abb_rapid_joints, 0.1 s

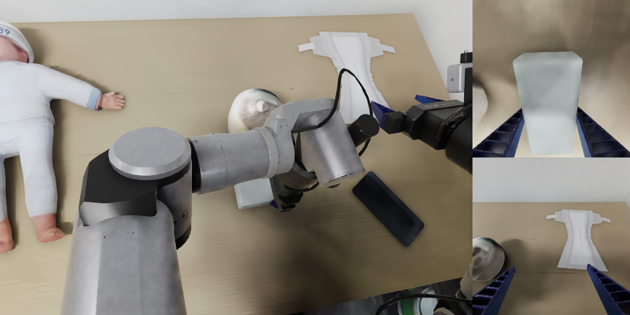R joints -10 -7 -7 -139 -15 87 -93, 437 -219 244, 81 13 -57, 16 -99 1, 103. L joints -66 21 -70 -83 58 85 96, 317 1 45, 0 0 -100, -99 -13 0, 66. Camera 152 199 709, 34 -18 -93, -7 -98 16
T_ROB_R: MoveAbsJ [-10.3,-7.5,-6.5,-139.3,-14.5,87.2,-93.1], vmax, fine, tool0;
T_ROB_R: g_MoveTo 103.4;
T_ROB_L: MoveAbsJ [-66.2,20.5,-70.2,-83.1,57.7,84.7,95.7], vmax, fine, tool0;
T_ROB_L: g_MoveTo 66.1;

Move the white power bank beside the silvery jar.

T_ROB_L: MoveAbsJ [-65.6,20.0,-70.8,-82.0,57.1,83.8,96.2], vmax, fine, tool0;
T_ROB_L: g_MoveTo 25.6;
